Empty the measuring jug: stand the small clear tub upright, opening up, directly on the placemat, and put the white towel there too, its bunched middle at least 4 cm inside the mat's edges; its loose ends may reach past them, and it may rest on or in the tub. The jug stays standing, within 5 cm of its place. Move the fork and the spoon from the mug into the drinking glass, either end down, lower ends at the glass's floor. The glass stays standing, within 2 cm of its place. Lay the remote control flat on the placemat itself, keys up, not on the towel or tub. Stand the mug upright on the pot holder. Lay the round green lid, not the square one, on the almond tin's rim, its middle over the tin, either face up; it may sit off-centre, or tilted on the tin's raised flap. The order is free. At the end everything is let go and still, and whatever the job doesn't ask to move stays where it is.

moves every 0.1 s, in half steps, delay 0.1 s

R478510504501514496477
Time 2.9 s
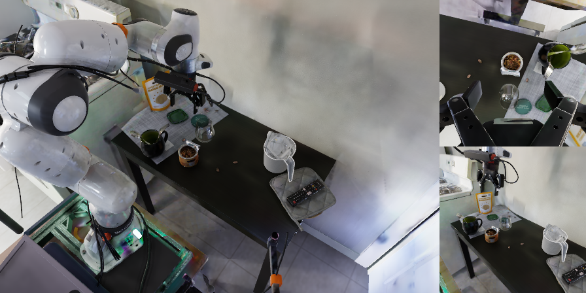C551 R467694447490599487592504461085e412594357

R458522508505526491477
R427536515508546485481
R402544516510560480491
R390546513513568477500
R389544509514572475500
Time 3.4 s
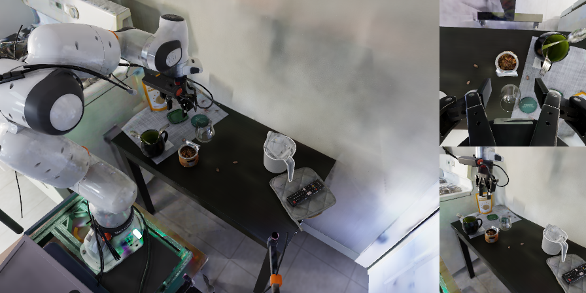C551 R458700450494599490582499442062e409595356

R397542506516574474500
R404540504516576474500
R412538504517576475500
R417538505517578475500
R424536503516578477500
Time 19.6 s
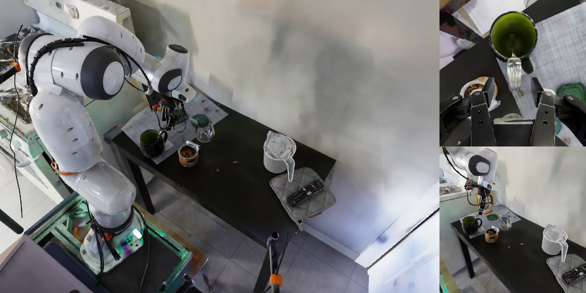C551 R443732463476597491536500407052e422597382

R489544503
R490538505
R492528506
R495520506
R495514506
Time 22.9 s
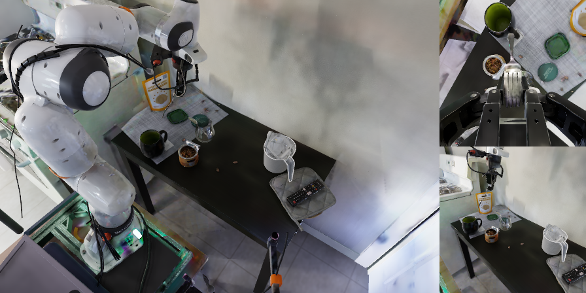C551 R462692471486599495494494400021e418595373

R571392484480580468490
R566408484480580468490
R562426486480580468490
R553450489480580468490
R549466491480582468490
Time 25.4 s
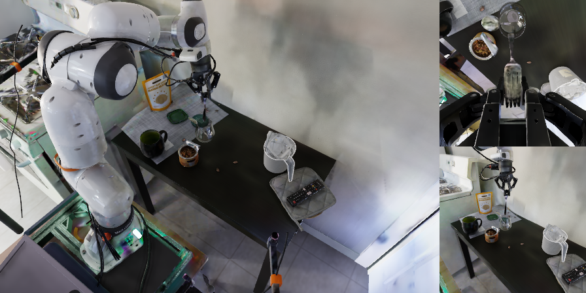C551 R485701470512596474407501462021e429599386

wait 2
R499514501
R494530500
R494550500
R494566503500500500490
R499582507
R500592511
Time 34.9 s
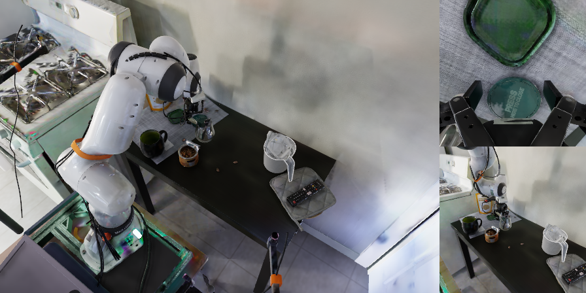C551 R466768508498600500470500405083e450629419

R502530513
R501530514
R501530514
R502530515
R502530515
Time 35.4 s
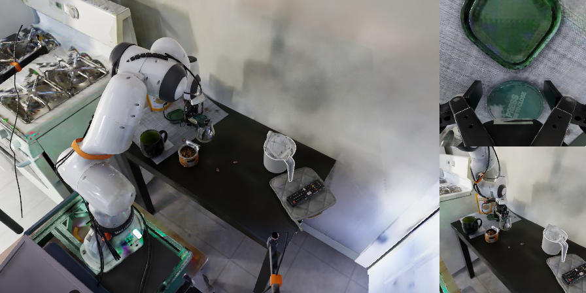C551 R466770508498600500470499405083e450630419

R504530517
R504530517
R504526517
R505522518
R505522518
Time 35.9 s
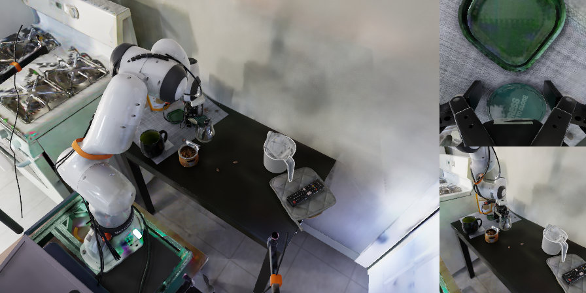C551 R465772507498600500470500405083e450631420

R505522518
R505522518
R505522518
R503522514
R500500500
R500500500
hold
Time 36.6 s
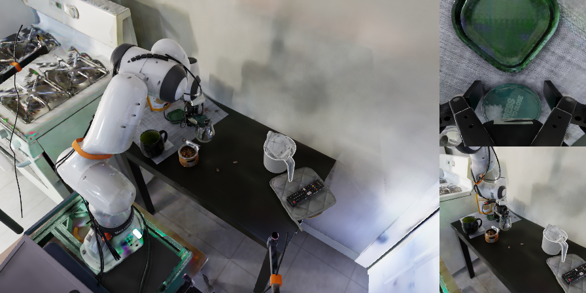C551 R466772509499600501470500405083e450631421

hold
R503500497
R507498495
R510498493
R514498491
R517498491
R521498489
R521498489
R522498488
R521498489
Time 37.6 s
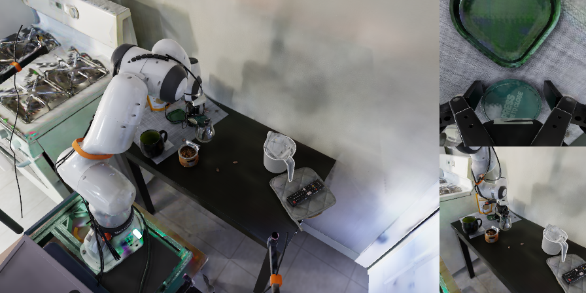C551 R468772509499600501471500404083e450631420

R521498489
R518498489
R515498489
R514498491
R511498491
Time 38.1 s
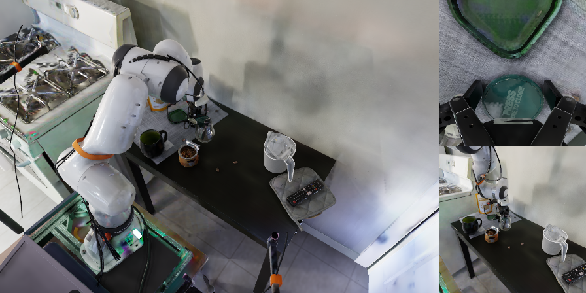C551 R470772508499600501471501404083e451631420

R511498491499500499489
R511498491499500499489
R511500491499500499490
R511500491499500499490
R507474493500500500490
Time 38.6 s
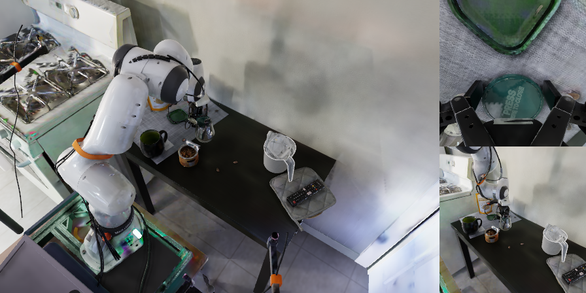C551 R471772508499600501470501404082e451631419

R500448494
R493430496
R481416497
R477430490
R478452483
R482472478494500503490
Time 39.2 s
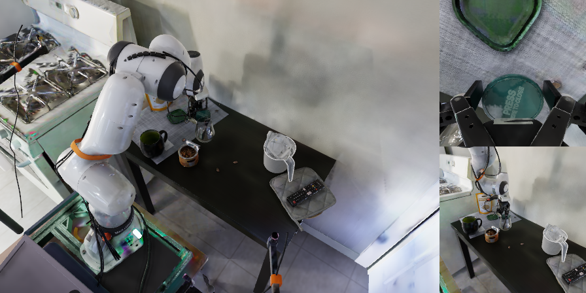C551 R471763510501600503471503404082e449627418

R486484477494500503490
R486488479494500503490
R488486481
R489486485
R494486489
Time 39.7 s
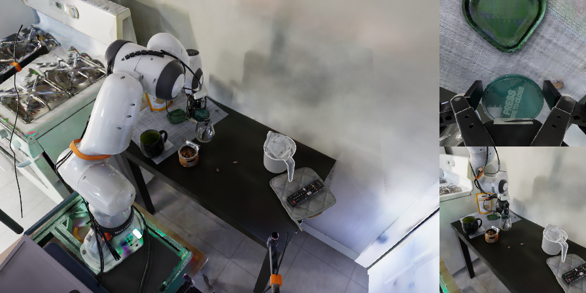C551 R470762509500600501471501404082e449626417

R497490492
R501496496
hold
R501504501
R500504503
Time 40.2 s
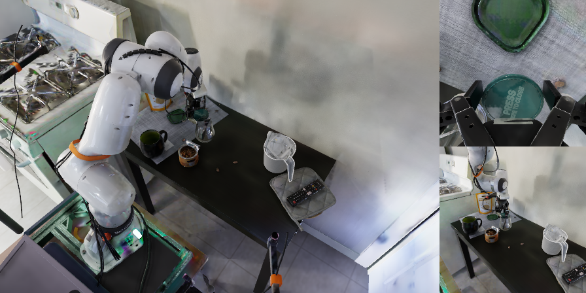C551 R469760507500600500471500404082e448624415

R499504504
R499504504
R499504504
R502504504
R502504504
R502504504
R502504504
R502504504
R502504504
R502502504
R502502504
R503500506
R503500506
R502470504
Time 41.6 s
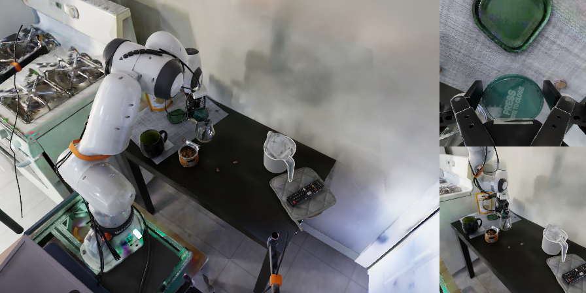C551 R469760507500600500471500404082e448624415

R501440501500496500490
R500392494500492500490
R496352483499488499490
R493324464499486499490
R491316448496484499490
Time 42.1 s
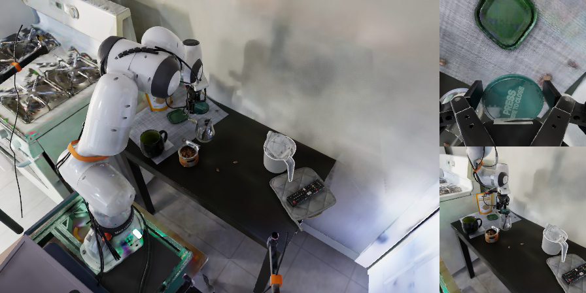C551 R470748510499600502474502403082e446619411

R485324419496482499490
R480338395496482499490
R476370361497472497490
R470396334496464496490
R466442312496462496490
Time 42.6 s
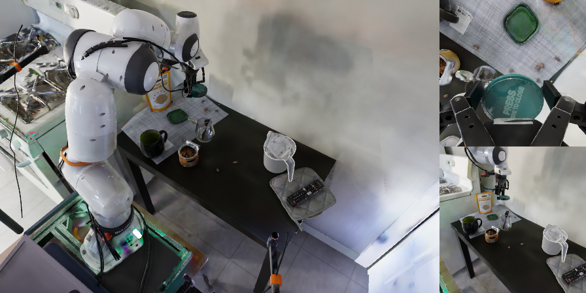C551 R468718500498600502488502401082e435605396

R463478298496464496490
R464514293497466494490
R468536298500468494490
R473560310503466494490
R477576321504464493490
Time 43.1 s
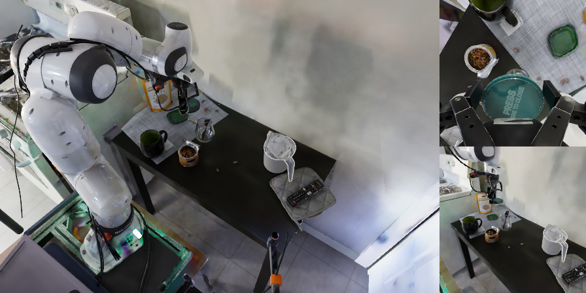C551 R462717470496600499512500401082e419596377

R480598344504472493490
R480616365504480493490
R483630397504488496490
R485638424503490497490
R491622454501492499490
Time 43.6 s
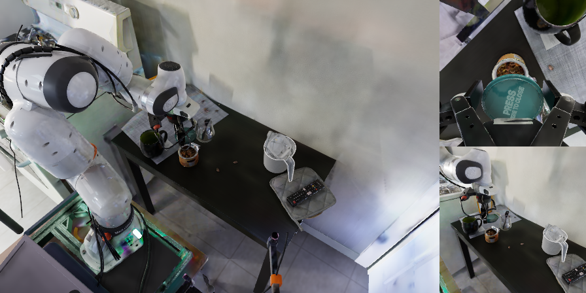C551 R459736447499600500527501404081e414595371

R499610472500492500490
R505582486
R508562491
R505546494
R506538497
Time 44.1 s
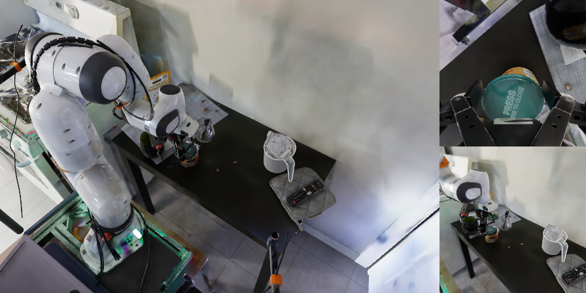C551 R457753442498600501532501405081e425597381

R507526498
R507516498
R507508498
R507504498
R506504497500504497514
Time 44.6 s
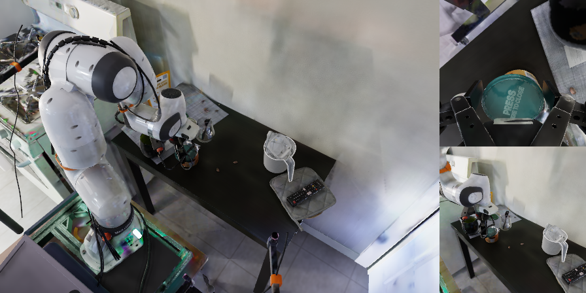C551 R457757442498600501532501405081e429598384

R505504494
R504502496
R501502496
hold
hold
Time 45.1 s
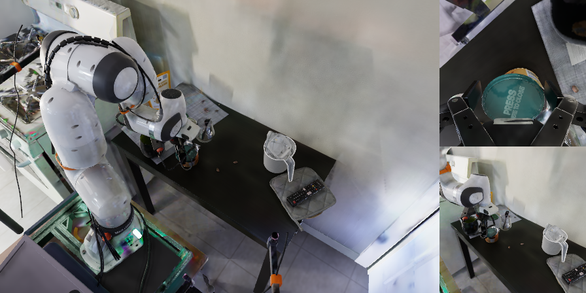C551 R458757442499600501530501405085e430599384

hold
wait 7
R487492496
R476486491
R467462489
R461438489
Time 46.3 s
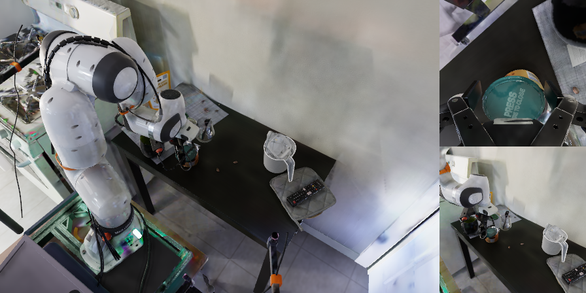C551 R457757441499600501530501405085e429598383

R510420480
R559412468
R608418456499490499500
R636430449500486500500
R649440450499486501481
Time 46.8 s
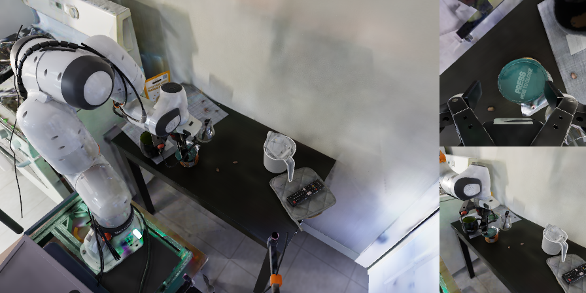C551 R464746438501600501530501405085e420595374

R654448454499486504481
R654450456496486504485
R654452459496486504495
R657456462496486504500
R658462463497484506500
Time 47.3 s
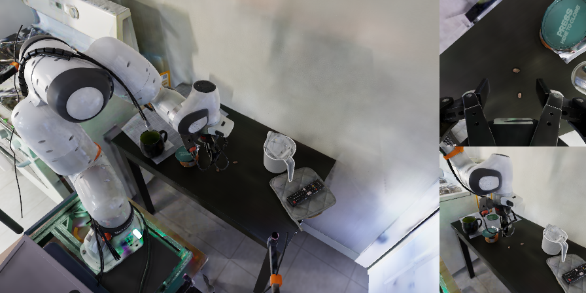C551 R496735427502600502535501406066e424595370

R658466463496484507500
R660466465496484507500
R661466466496484507500
R663466467496484507500
R663466467496484507500
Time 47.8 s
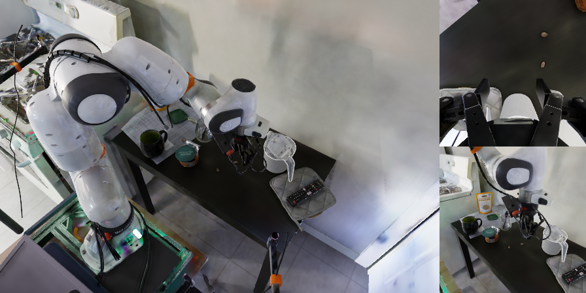C551 R525727418502600502540500409066e434597372

R664466469498486509500
R666468470499486507500
R666468473499486507500
R666474476500484508500
R666478479503482508500
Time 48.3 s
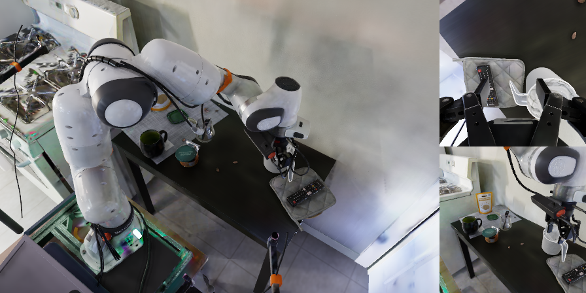C551 R551719409503600499545498410066e447603375

R659516483505482510500
R654554486505482510500
R624604495505486510500
R601640503506488508500
R570658513506488508500
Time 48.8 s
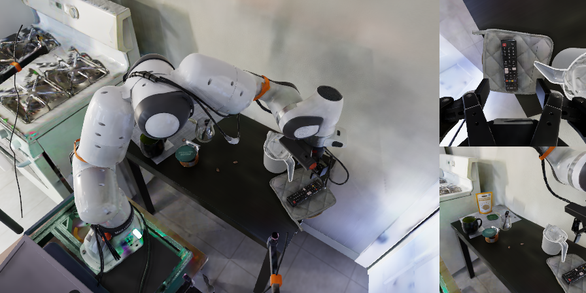C551 R577725401502600497550497414066e466615378

R555662520507490504500
R538638524509490502500
R528612526509492502500
R522566526510492501500
R520528526510494501500
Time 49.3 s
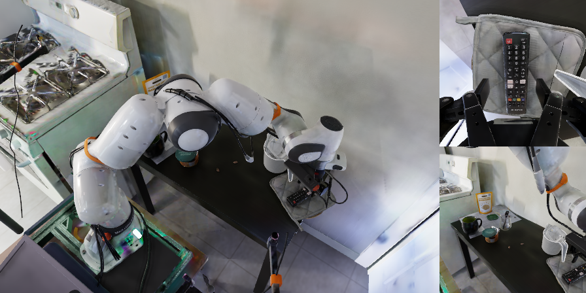C551 R583753400499600496553497415066e479630382

R517504523510494501500
R514494523510496501500
R509496522510496501500
R505498521511496502500
R504502517509496502500
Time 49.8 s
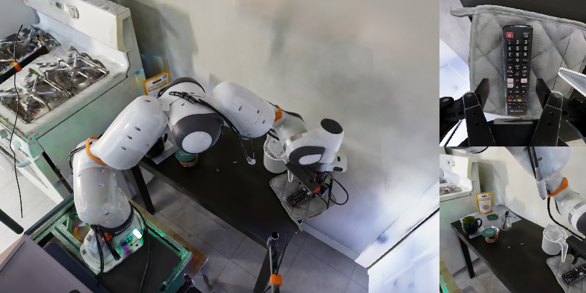C551 R585754401500600498554498416066e481633382

R503504511506498503500
R500504506
R499504504
hold
hold
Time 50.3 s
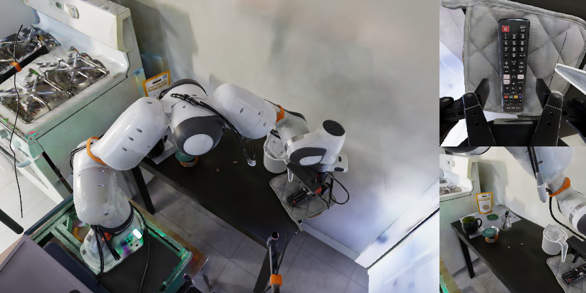C551 R585755403500600501555501416066e481633382

R497496500
R499496499
hold
hold
hold
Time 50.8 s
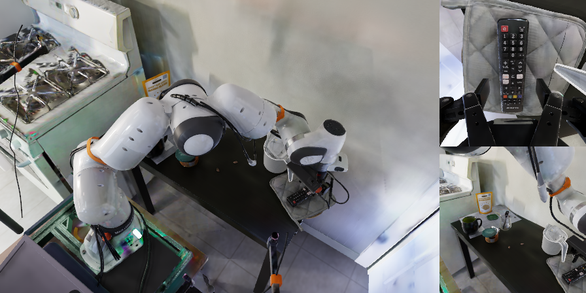C551 R585755403499600501555501416066e481634382

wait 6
R497520497
R497540497
R497552497
R500560500
R504556501
R510550504
R513534504
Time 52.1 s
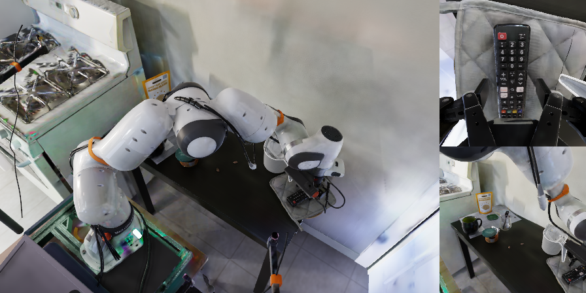C551 R583762402497600500555502416066e483637382

R514522505
R516512506
R516508506
R512508505501498496460
R507506504500498497460
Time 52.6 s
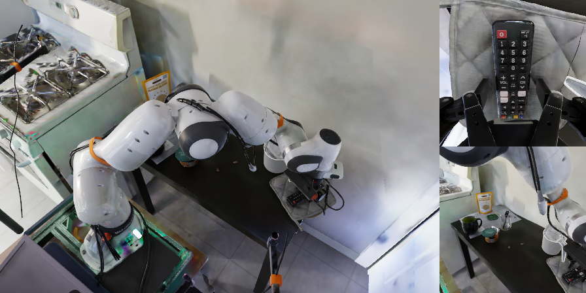C551 R584765402498600500555501416064e484638383

R503506503499498499460
R501502501500498500460
R499504499500498500460
R499504499500498500460
R499504499500498500460
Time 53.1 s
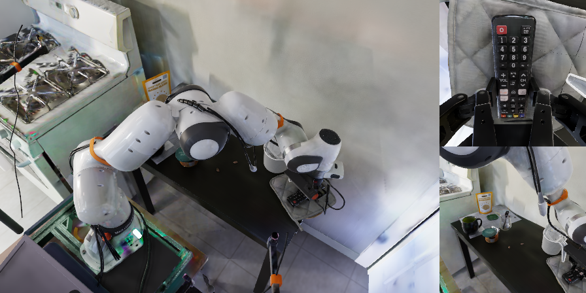C551 R585765403499600500555501416044e484639383

hold
hold
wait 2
R499480499
R499460499
R499442499
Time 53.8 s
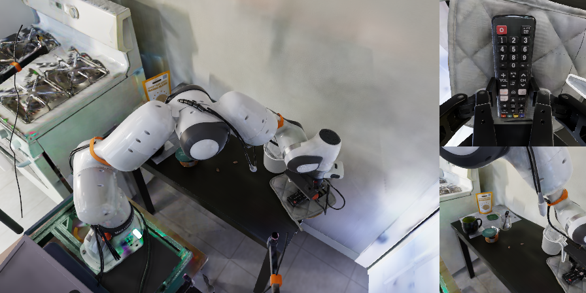C551 R585765403499600500556501417044e484639383

R497424500
R494428497
R490440496
R484456494
R481466494
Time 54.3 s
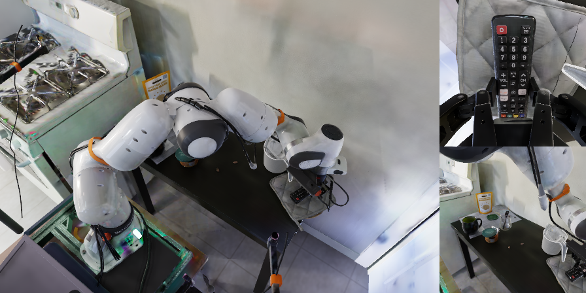C551 R587759404501600501556500417044e483636382

R481470494497502506490
R481470494
R484472494
R490478493
R491488495
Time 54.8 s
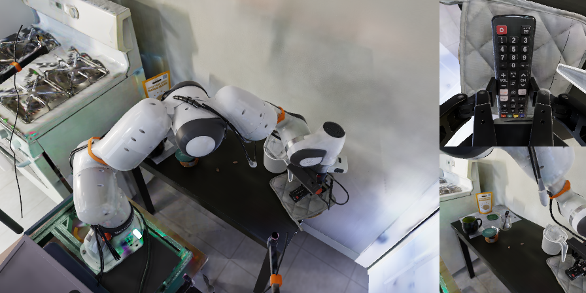C551 R586757403499600501556501417044e482635382

R494498495
R497504494
R500506497
R504504498
R506502500
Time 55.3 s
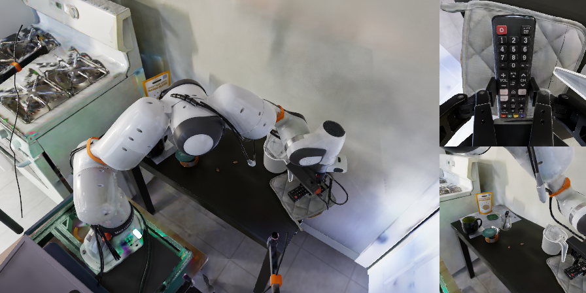C551 R584755403498600501555502417044e481633382

R506502503
R506502503
R506502503
R506502503
R507502501
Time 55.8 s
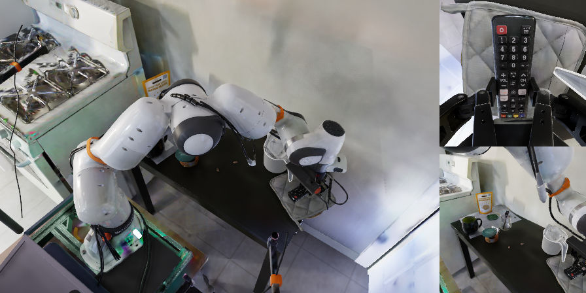C551 R584755403498600500555501416044e481633382

R506502500
R506502500
R506502500
R504502501
R504502501
R504502501
R502470504500502500490
R499438504500506500490
R484394518500512500490
R463358531500516503490
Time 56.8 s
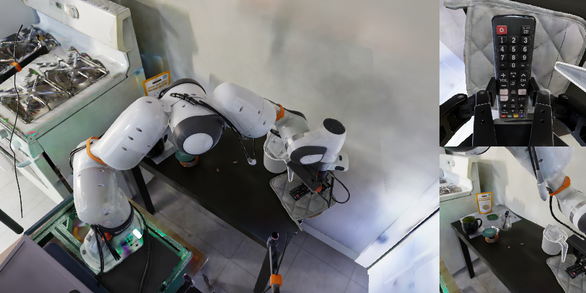C551 R586752403500600500553500415044e480632382

R432348557499518504490
R406352576500518506490
R380382593500520506490
R364410601499520507490
R354440603499534507490
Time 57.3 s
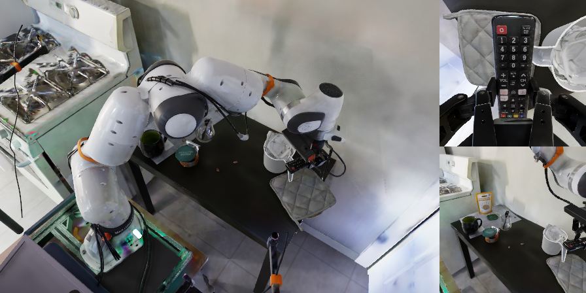C551 R578728418502600501543500410044e469620385

R353458604497548506490
R353474604497554506490
R355484605499554504490
R357492605499550504490
R362498604500546503490
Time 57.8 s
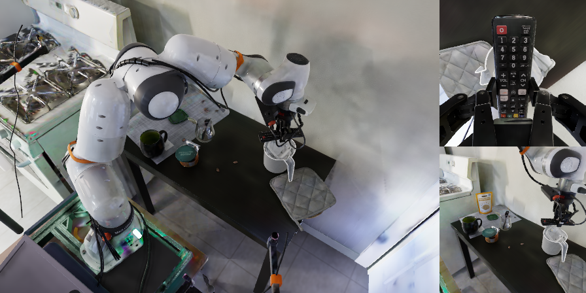C551 R555721443500600501515501401044e457612390

R369504605499540501490
R370510606500538500490
R373514609500536500490
R373516612501534501490
R375518613501536501490
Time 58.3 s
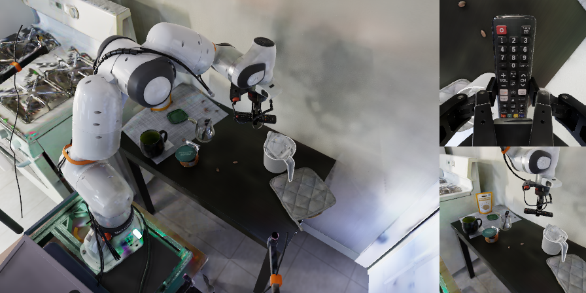C551 R532723467500600500489500401044e448610396

R378520613501538501490
R382528614500542500490
R385538617499544501490
R391546619499550501490
R395552624499556501490
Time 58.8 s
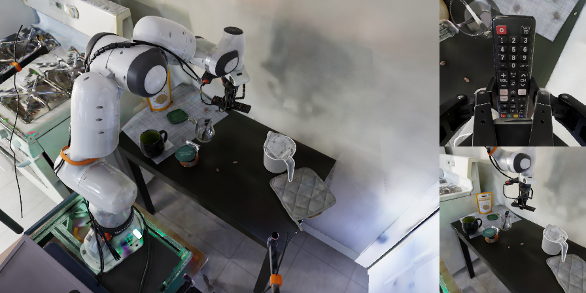C551 R508727490500600501463501407044e442612404

R399562625501548501490
R401570626501538501490
R408588622500526503490
R412600617502520504490
R427620601502516504490
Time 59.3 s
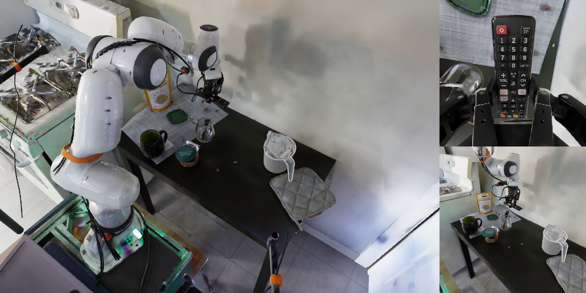C551 R488739511502600500441501419044e438620417

R439636588500514506490
R462628563500512506490
R478616545502512507490
R490584529502510507490
R494558519503506508490
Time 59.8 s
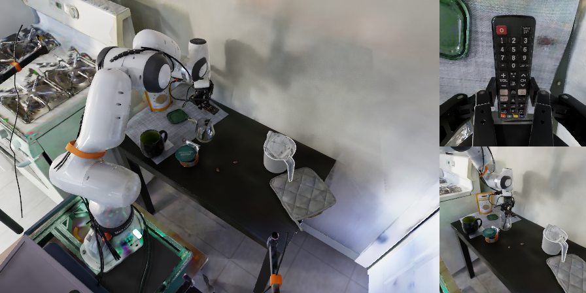C551 R479761523503600499436501423044e437635429

R494538516505504507490
R493530513505504507490
R492518509503504508490
R490512507503504508490
R492510506502504507490
